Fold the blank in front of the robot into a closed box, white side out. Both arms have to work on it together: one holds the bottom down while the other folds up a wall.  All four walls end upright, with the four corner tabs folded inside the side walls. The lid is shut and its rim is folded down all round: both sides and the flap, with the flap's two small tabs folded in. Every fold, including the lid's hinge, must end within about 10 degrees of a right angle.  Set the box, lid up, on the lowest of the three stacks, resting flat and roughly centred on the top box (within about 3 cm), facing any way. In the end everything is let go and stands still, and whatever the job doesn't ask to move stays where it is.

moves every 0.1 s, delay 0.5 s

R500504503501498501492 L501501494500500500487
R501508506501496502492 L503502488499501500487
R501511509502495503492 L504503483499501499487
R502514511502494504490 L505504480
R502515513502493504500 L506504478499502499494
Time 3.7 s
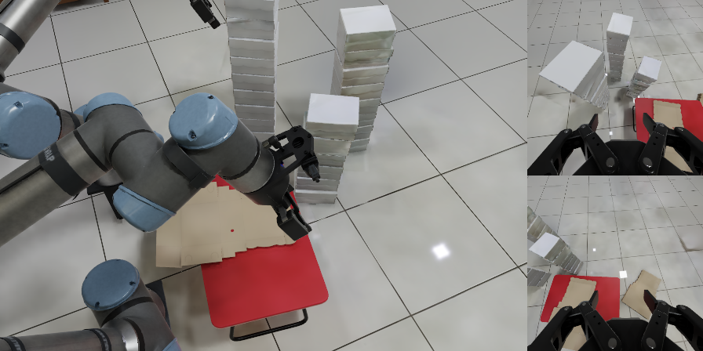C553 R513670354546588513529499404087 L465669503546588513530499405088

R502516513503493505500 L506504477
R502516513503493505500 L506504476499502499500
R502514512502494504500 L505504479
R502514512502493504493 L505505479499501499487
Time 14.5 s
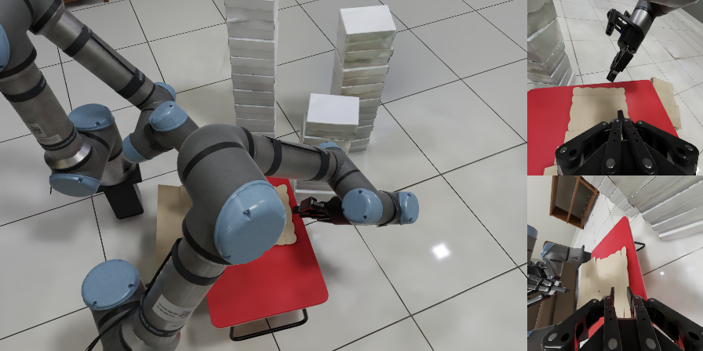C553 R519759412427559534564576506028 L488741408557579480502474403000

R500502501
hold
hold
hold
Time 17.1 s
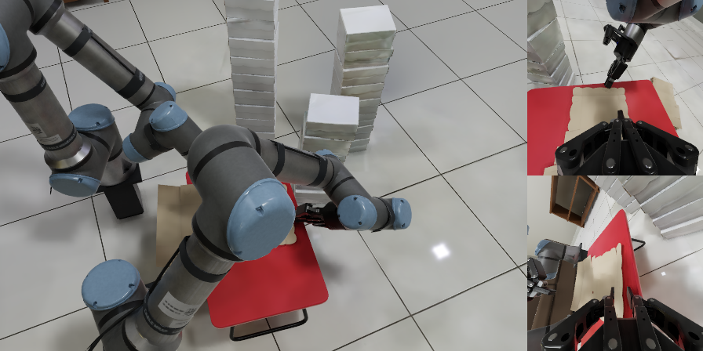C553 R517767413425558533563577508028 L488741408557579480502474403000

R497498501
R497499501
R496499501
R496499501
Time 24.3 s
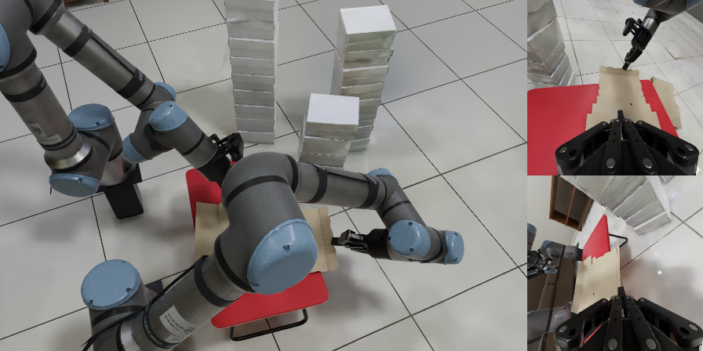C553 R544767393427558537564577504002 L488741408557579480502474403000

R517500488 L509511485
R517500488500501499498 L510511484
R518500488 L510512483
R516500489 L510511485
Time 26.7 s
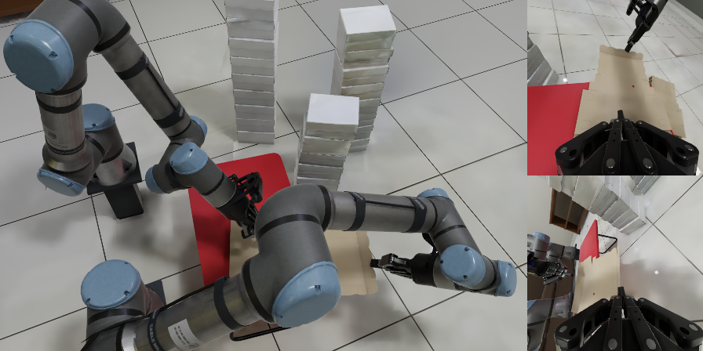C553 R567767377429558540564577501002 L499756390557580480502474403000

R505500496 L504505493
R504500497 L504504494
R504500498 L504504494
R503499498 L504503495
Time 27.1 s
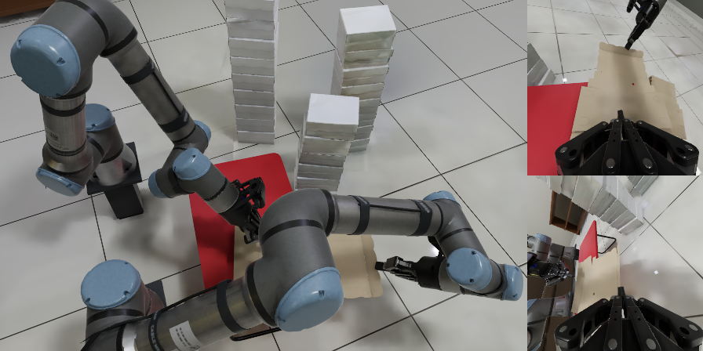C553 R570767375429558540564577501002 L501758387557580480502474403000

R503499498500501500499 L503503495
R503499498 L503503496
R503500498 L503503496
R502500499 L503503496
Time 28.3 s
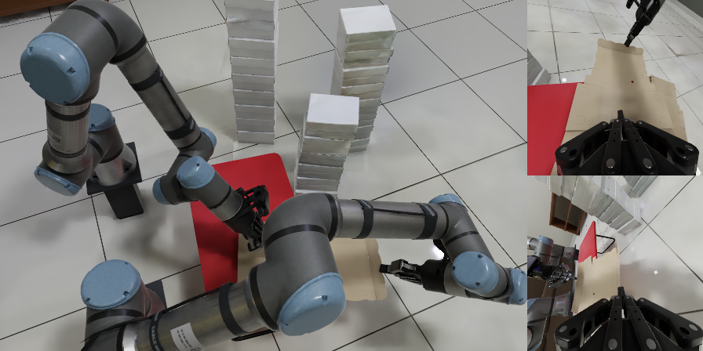C553 R573767373430558541564577500002 L503760384557580480502474403000

L502502497
L502501498
hold
hold
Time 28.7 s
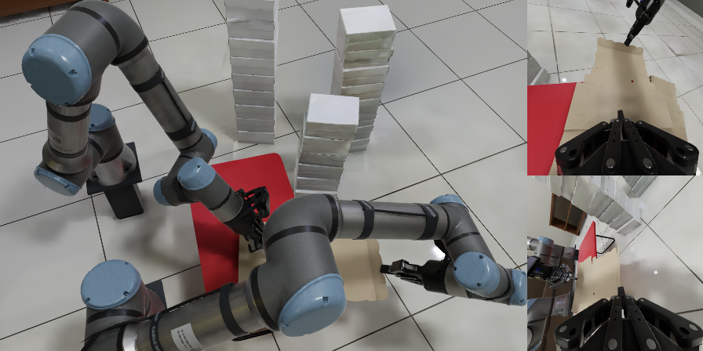C553 R573767373430558541564577500002 L503761383557580480502474403000

hold
R500500500500500499522
R500500500500500499522
R500500500500500500522
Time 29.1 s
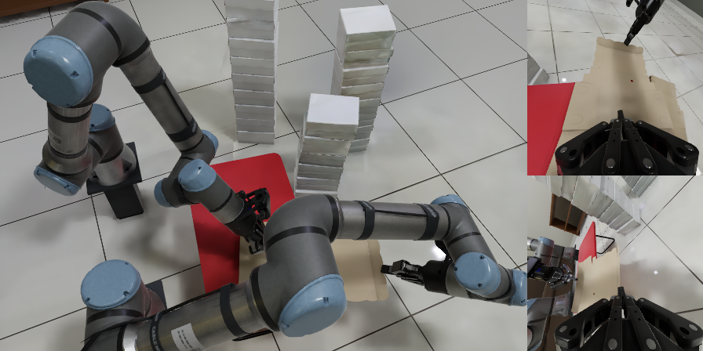C553 R573767373430558541564577500002 L504762383557580480502474403000

R500499500500500500522
R500497500500500500507
R500497500
R501498500
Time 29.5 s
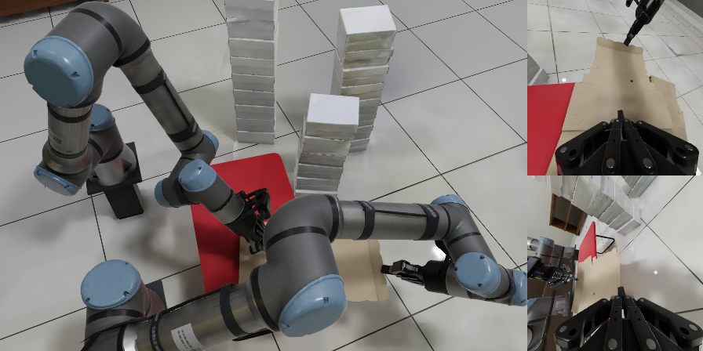C553 R573767373430558541564577500002 L504762382557579480502474403000

hold
hold
hold
hold
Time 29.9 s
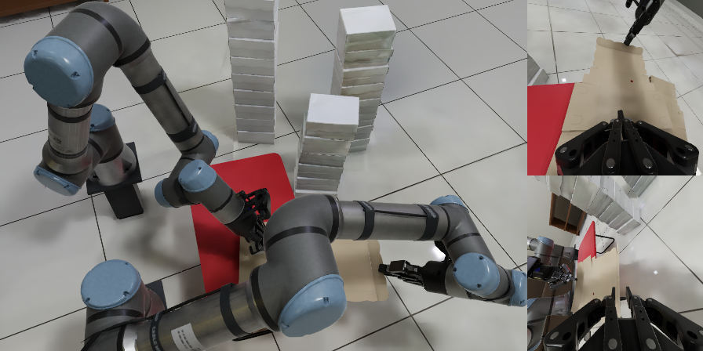C553 R573767373430558541564577500024 L504761382557579480502474403000

hold
hold
hold
R504498499
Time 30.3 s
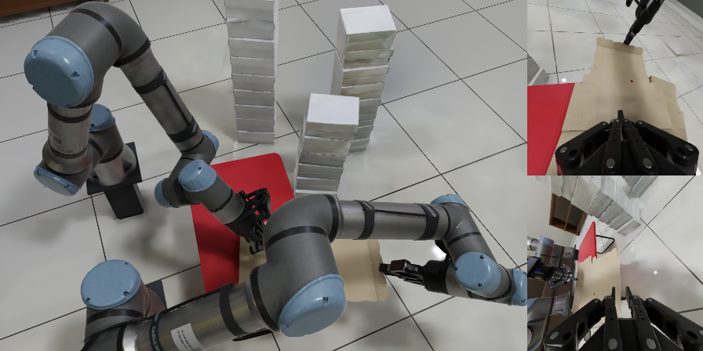C553 R574767373430558541564577500024 L504761382557579480502474403000

R509495498
R514492497
R518490497
R516491497
R513489501494505498500
R510487504488509496500
R508486509482514494500 L500505500
R506483513479516493500 L500510500
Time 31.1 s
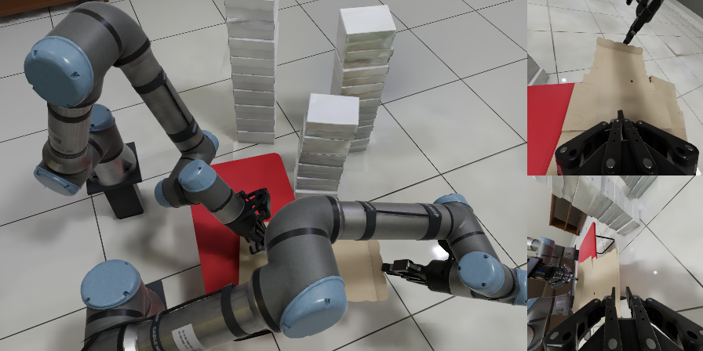C553 R575766373430558541564577500024 L504761382557579480502474403000

R504484517477518492500 L500514500
R503485520476518492500 L500518500
R501487521475519491500 L500518500
R500489522475519491500 L500518500
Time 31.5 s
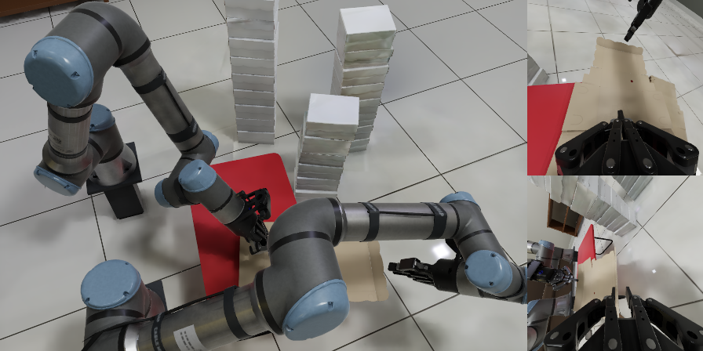C553 R579764372432561541565576495024 L504762382557579480502474403000

R499491523475519491500 L500514500
R499492523475519491500 L500510500
R499493524475519491494 L500506500
R498494524475519491494 L500503500
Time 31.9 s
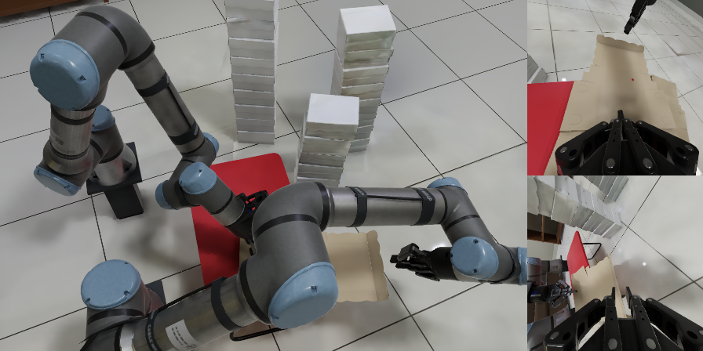C553 R580760376441572537567569472024 L504764382557579480502474403000

R498495524475520491491
R497496524475520491491
R497496524475520491493
R497497524475519491493
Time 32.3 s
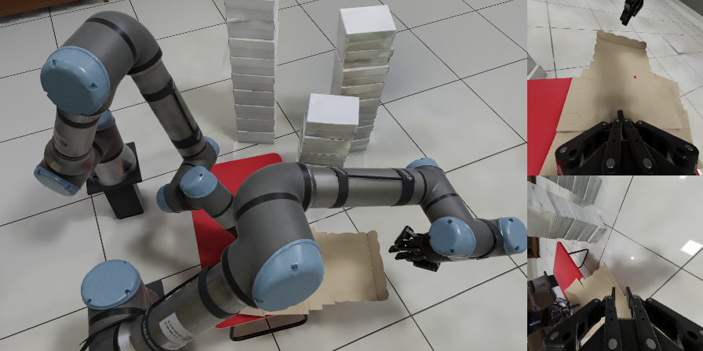C553 R580758381452583529565556448024 L504768382557579480502474403000

R497497524475519492493
R496497523475519492493
R496498523475519491493
R496498523475519491494
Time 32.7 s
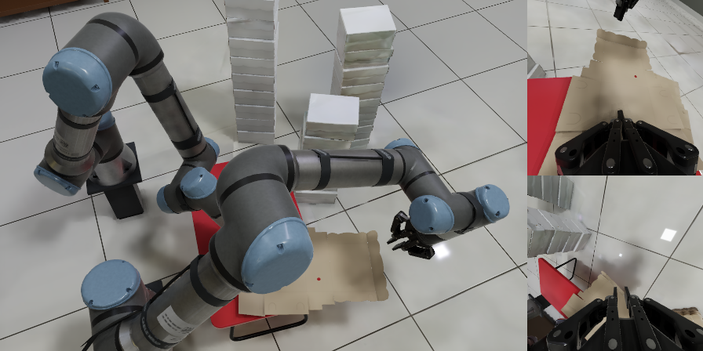C553 R580758386462591517559538428016 L504768382557579480502474403000

R497498518481514493500
R497498517482514493493
R497498516483513494500
R497498515484512495500
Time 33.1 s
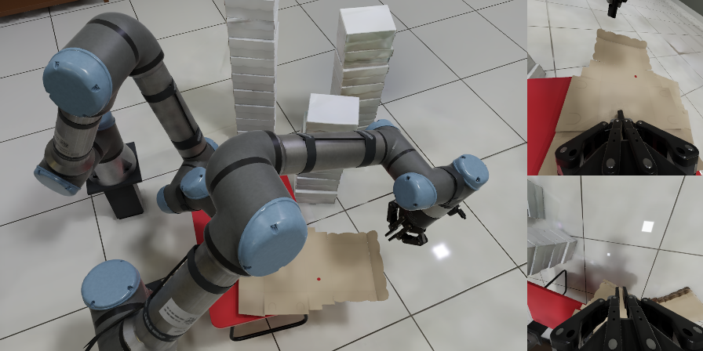C553 R579757392470595503548518414010 L504768382557579480502474403000

R497499515485511495500
R497501514485511495500
R497501513486510495500
R497501512487509496500
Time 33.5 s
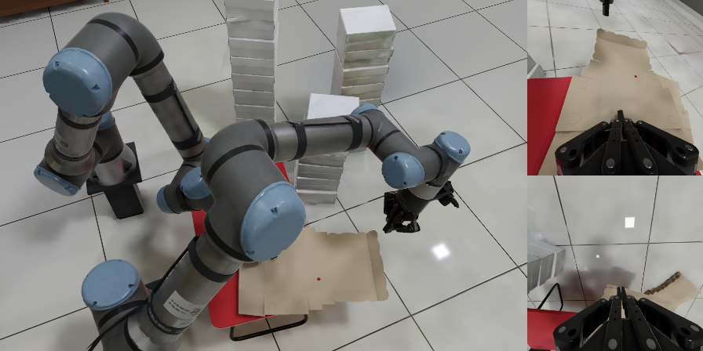C553 R578757396475596489536498407005 L504768382557579480502474403000

R497501511488509496500
R497501510489508497500
R498501510490507497500
R498500509491507497500
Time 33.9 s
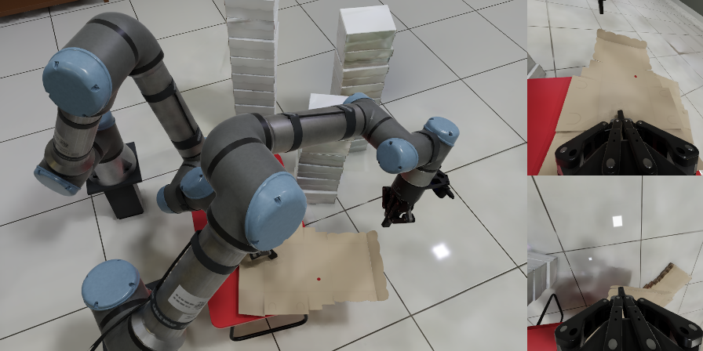C553 R577757400478595479526485405001 L504768382557579480502474403000

R498500508492506497500
R498500508493506497500
R498500506494504498500
R498501506494504498500
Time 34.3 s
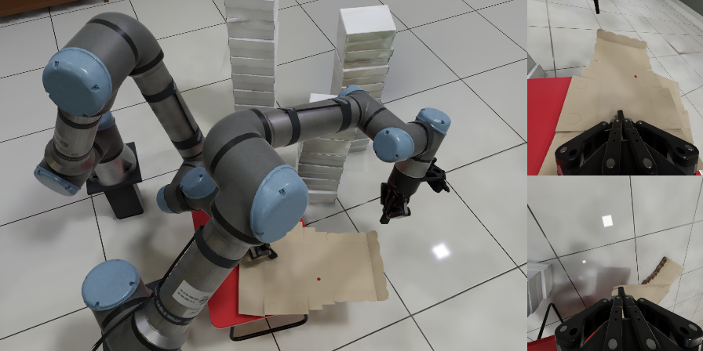C553 R577757402479593471518474405001 L504768382557579480502474403000

R498501505495504499500
R498501505495503499500
R499501505495503499500
R499500505496503499500
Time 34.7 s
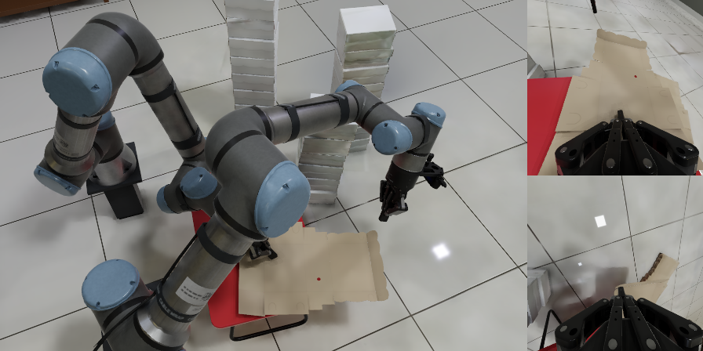C553 R577757404480592465513467406001 L504768382557579480502474403000

R499500505496503498500
R499500505496503498500
R498500505496503498500
R498501505495503499500
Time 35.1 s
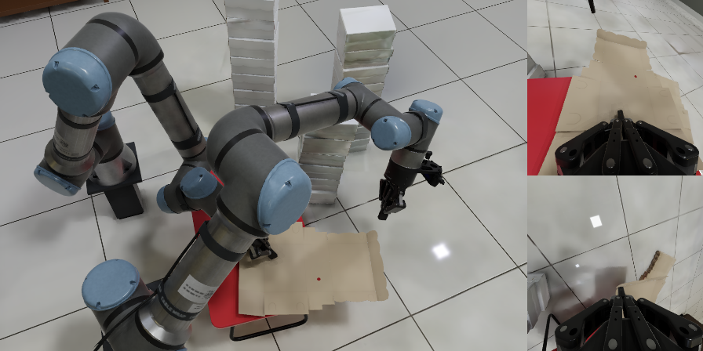C553 R576757405480590462509463408001 L504768382557579480502474403000

R498501505495503499500
R499501505495503499500
R499501504496503499500
R499500503497502499500
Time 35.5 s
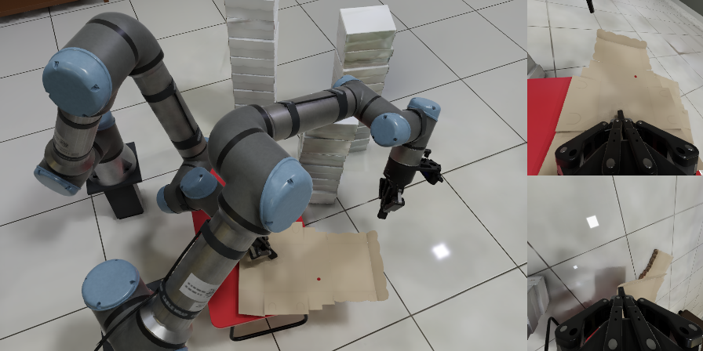C553 R576757406480589459506460409001 L504768382557579480502474403000

R499500502
hold
hold
hold
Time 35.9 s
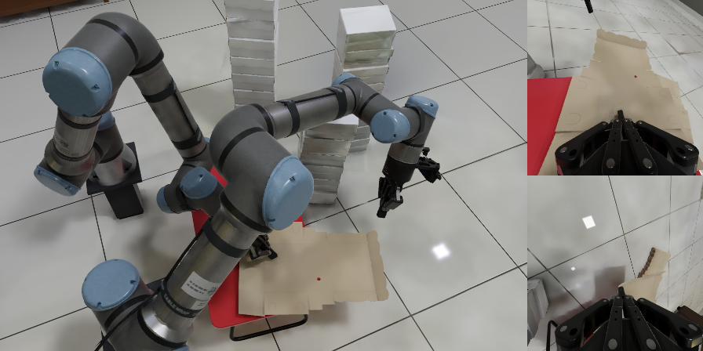C553 R576758407480588456503456410001 L504768382557579480502474403000

hold
hold
hold
hold
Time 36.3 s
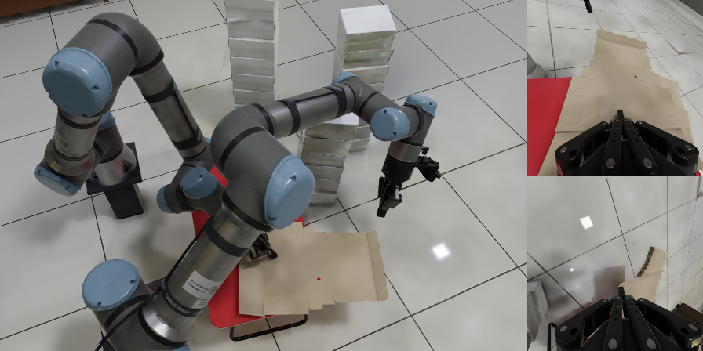C553 R576758407480587455502454411001 L504768382557579480502474403000

hold
L500501500
L500502500
L500503500
L500503500
L500502500
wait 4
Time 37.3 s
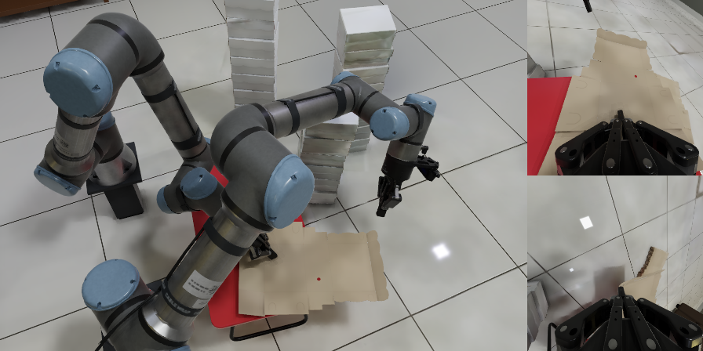C553 R576758408480587455502454411001 L504769382557579480502474403000

L500501500
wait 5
L500501500
hold
hold
hold
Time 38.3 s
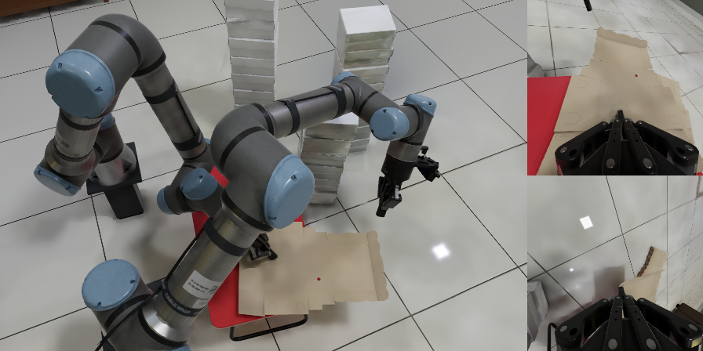C553 R576758407480587455502454411001 L504770382557579480502474403000

hold
hold
L500501500
L500502500
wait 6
L500502500
hold
hold
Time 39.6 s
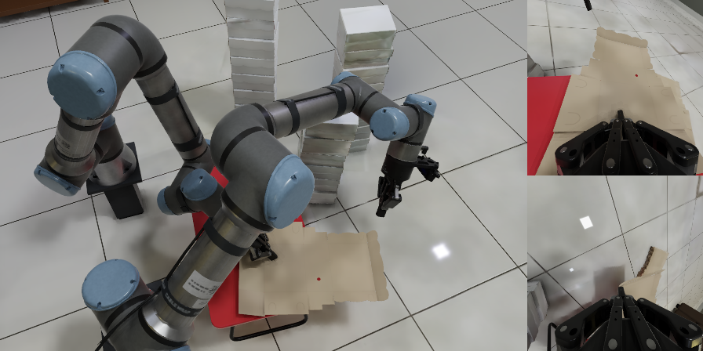C553 R575758407480587455502454411001 L504770382558579480502474403000

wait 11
R500506501500499500500
R499512501500497500500
R498518501500495500500
R497522501500494500500
R497524500500493500500
R498525499500493500500
R498526499500493500500
R499525498500493500500
R499526497500491500500
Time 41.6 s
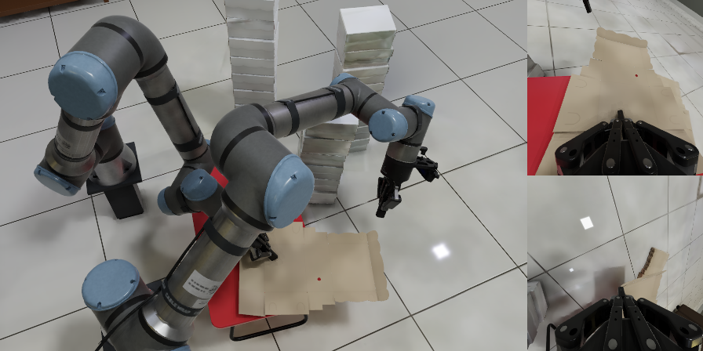C553 R576759408481587455503454411001 L504770382558579480501474403000

R499527496500490501500
R499522496499491501500
R499516491499494501500
R499510486499496501500
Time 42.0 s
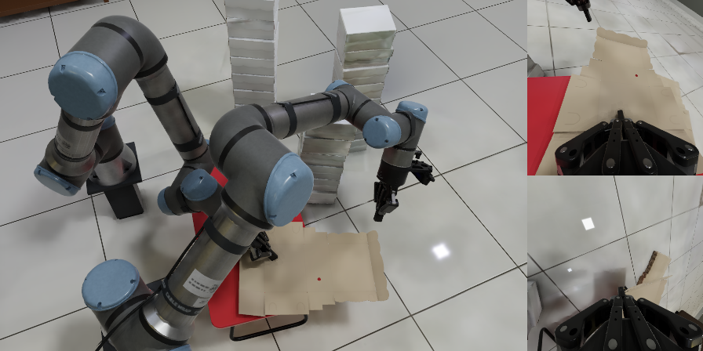C553 R575765408484587454508455411001 L504770382558579480501474403000

R499506484
R496499486
R493491489
R490486493
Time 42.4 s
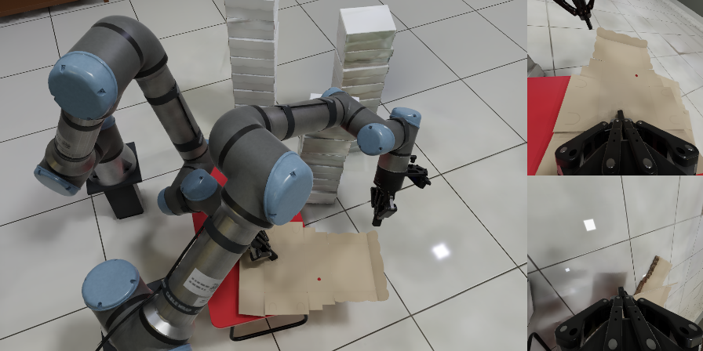C553 R575770407487587453515455412001 L504770382558579480501474403000

R491487495
R490486494 L499502500
R489486493 L499502500
R489486490 L499502500
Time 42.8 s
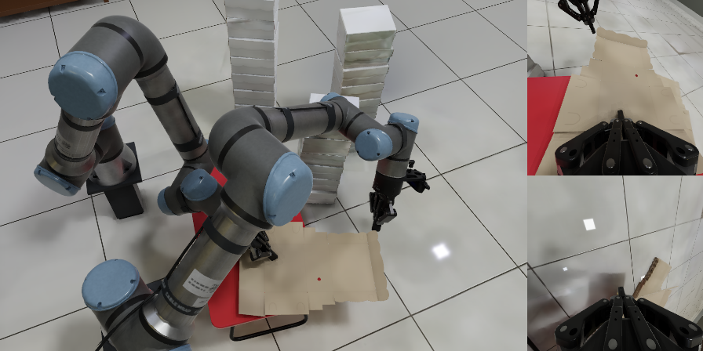C553 R575772404488587452517454413001 L504770382558579480501474403000

R489487487 L499502500
R492490486
R494493487
R496495488
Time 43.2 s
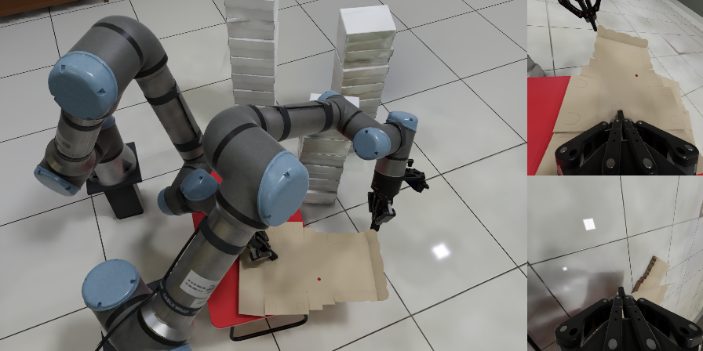C553 R573768402488587452517454413001 L504770382558579480501474403000

R498497490
R498498492
R499499494
R499499499
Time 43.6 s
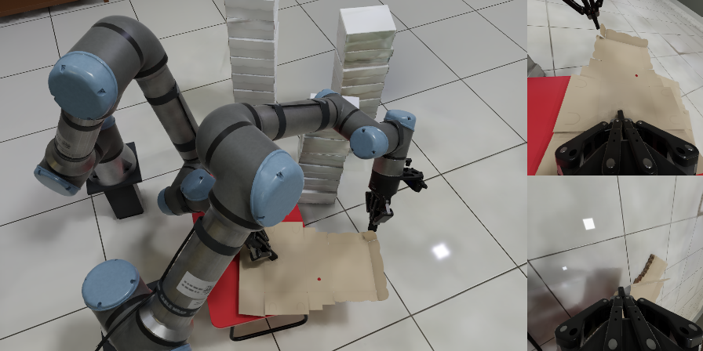C553 R570765400488587452517454413001 L504770382558579480501474403000

R500499503
R495500507500501500500
R491500511500502500500 L499502500
R486502514500504500500
